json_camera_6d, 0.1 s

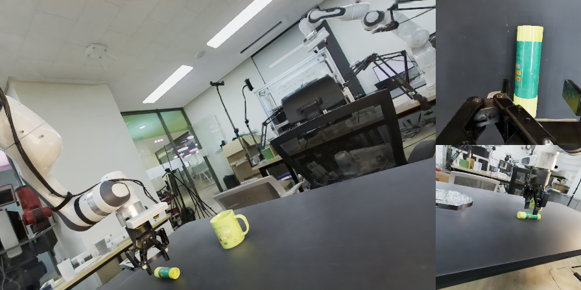R -194 398 699, 53 84 -13, -58 24 -77, 64. Camera 281, -44 -90 5
{"arm": {"position": [-0.194, 0.398, 0.699], "rotation": [0.617, -0.486, -0.618, -0.585, 0.242, -0.774], "gripper": 0.064}}

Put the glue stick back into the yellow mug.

{"arm": {"position": [-0.189, 0.405, 0.705], "rotation": [0.443, -0.689, -0.573, -0.594, 0.253, -0.764], "gripper": 0.063}}
